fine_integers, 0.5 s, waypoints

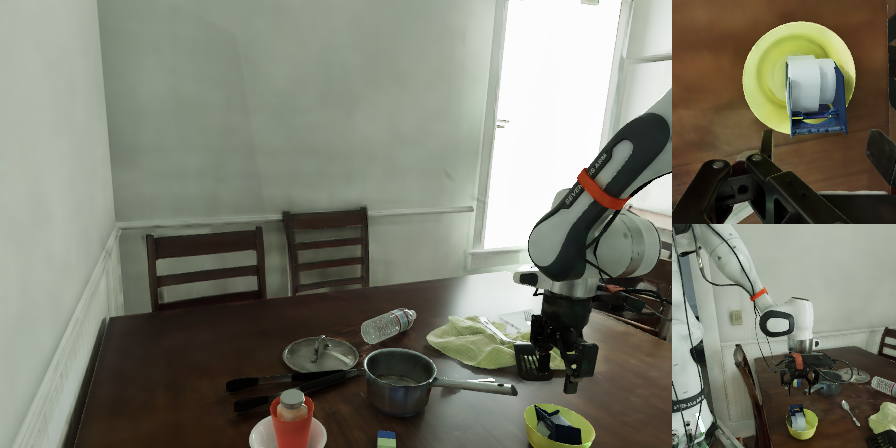R 305 -257 144, -2 2 -100, -75 67 3, 71. Camera 185 565 578, 60 -77 -22, -79 -62 3
30488,-25735,14410,12804,-28592,-428,7149

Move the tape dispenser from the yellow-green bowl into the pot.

29242,-25437,15163,12752,-28709,-71,7207
